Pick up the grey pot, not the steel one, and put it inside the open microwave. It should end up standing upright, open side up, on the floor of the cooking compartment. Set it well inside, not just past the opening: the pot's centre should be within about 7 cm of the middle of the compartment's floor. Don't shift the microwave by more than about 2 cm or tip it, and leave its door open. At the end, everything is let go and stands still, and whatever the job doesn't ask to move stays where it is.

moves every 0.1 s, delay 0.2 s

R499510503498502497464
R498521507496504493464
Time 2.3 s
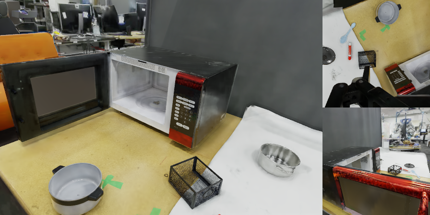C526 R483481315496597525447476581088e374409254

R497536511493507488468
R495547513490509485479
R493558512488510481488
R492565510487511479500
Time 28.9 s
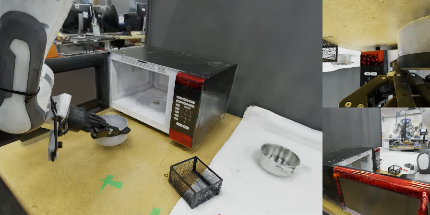C526 R473589393581546537459499591005e453457315

R498483512
R501496503
R502503498
R502503499
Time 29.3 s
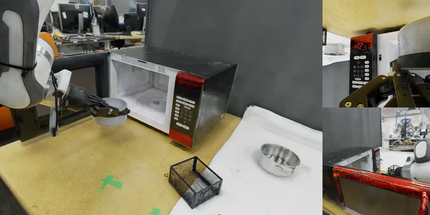C526 R471580399581546537458500591005e451452314

R501502500
R500502501
R499502502
R499501502
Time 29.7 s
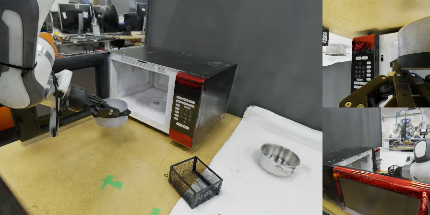C526 R472580398581546536459500591005e452452313

R499501502
R499501502
hold
hold
hold
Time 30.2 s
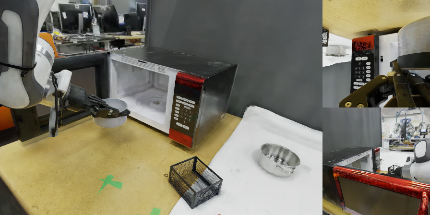C526 R471580398581547536459500591005e452452313

hold
hold
hold
hold
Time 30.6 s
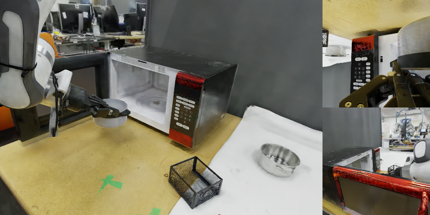C526 R471581399581547536459500591005e452452313

hold
R508499510500498500495
R516499521500495500495
R523500532500494500495
R528501539500493500495
R528504538500494500495
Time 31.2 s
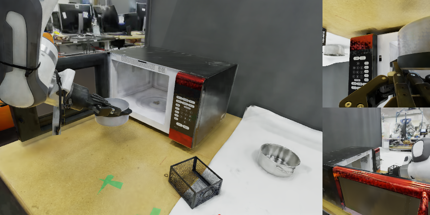C526 R474580403580547537458500591005e452453313

R528506539500495500495
R527507541501495500495e499517513
R528507544501495500495e497518517
R520506536501496500495
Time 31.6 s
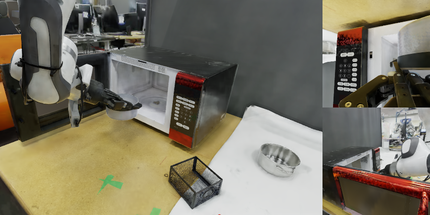C526 R483579413579547539455500589005e453456314

R520505538501496499495
R521506539500497499495
R525506542
R521507534
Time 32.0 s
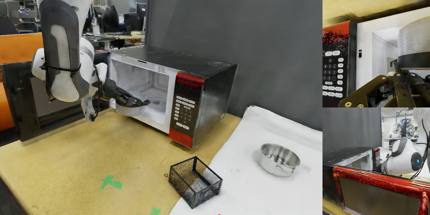C526 R489579423578547541453500588005e453460317

R522508535
R523510536
R526509541e491529522
R520509533e491523520
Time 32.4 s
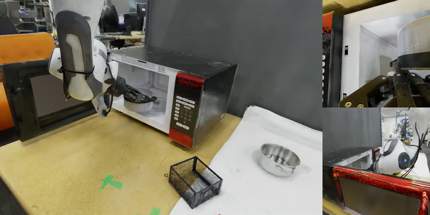C526 R496579432578547542453500588005e453466321

R521509534
R519509534
R519509533
R518510530
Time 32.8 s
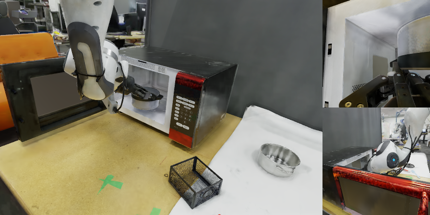C526 R502580440578547542453500588005e452472324

R516511527
R513511523
R511510520
R507508515
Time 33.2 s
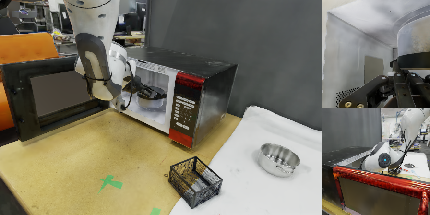C526 R507582448578547541453500588005e450480328

R504508513
R503508511
R502508511
R503509511
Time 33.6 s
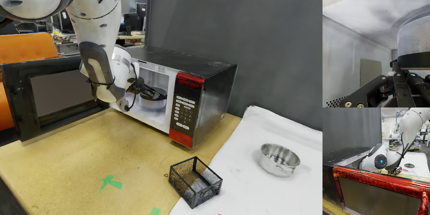C526 R509584450578547541453500588005e449485329

R503509511
R502507509
R500505508
R499503507
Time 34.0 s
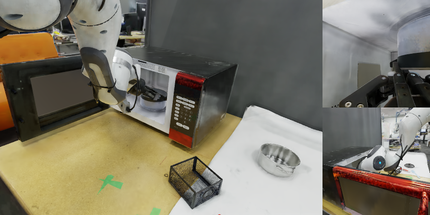C526 R510586452578547541453500588005e448488330

R499501506
R499500505
R499500505
R499500504
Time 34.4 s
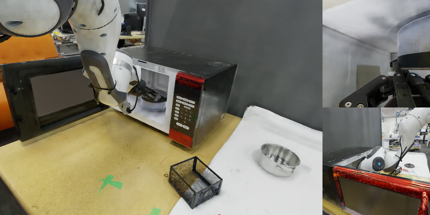C526 R511587452578547541453500588005e448489331

R499500503
hold
hold
hold
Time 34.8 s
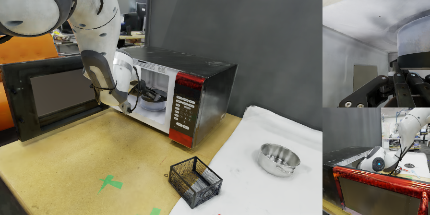C526 R510587454578547542452501588005e447490332

hold
R500500499500500501540
R499499499500500501540
R498495498500500500540
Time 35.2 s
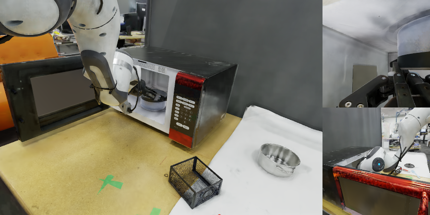C526 R510587454578547542452501588007e447490332

R497492496500500500536
R491485489500500500527
R485478482500500500518
R479473470500500500509
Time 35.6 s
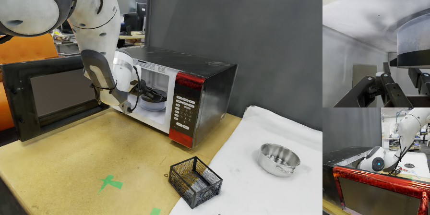C526 R510587454577547543451500587044e447488331

R475470460
R475472457
R470468450
R466464445
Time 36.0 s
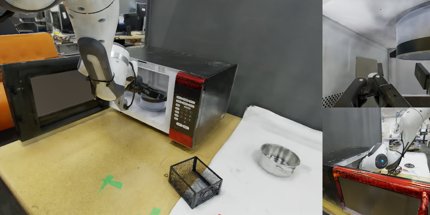C526 R506581449577547543451500587053e449478329

R463457442
R462452440e490419469
R471460452e489435476
R481470464
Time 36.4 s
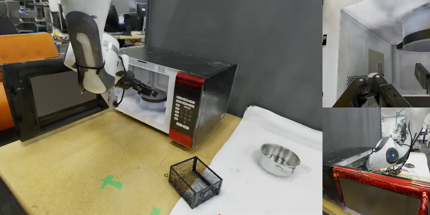C526 R498574438576548543451499587053e450464323

R489481475
R493489483
R495494487
R496494489
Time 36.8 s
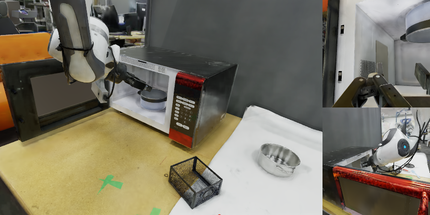C526 R494567432576548543451500587053e449454319

R496494492
R497494496
R498495499
R499497501
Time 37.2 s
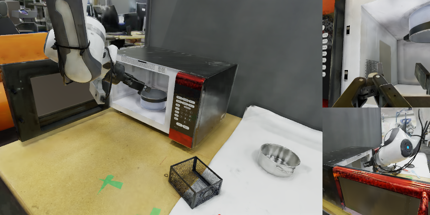C526 R493567429577547542452501588053e448452319

hold
hold
R500501502
R500502502
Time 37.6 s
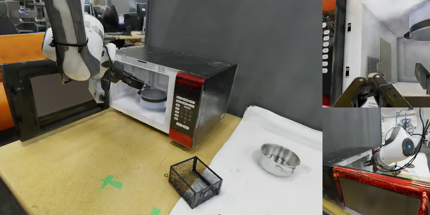C526 R493566429578546543452501588053e448451318

R500502502
R500502501
R500502501
R500502501
R500503501
R500503501
R500502501
R501501501
R501500502
R501500502
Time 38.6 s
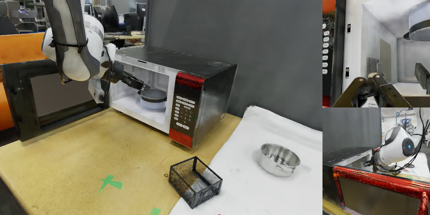C526 R493566428577547543452500588053e448451318

R501500502
R501500502
R501500502
hold
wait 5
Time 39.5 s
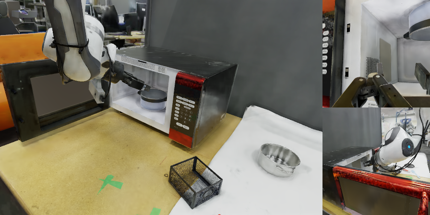C526 R493566429578547543452500588053e448452318

hold
hold
hold
hold
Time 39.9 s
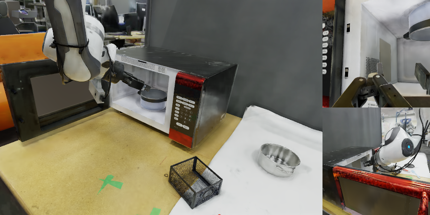C526 R493566429578547543452500588053e448452318

done
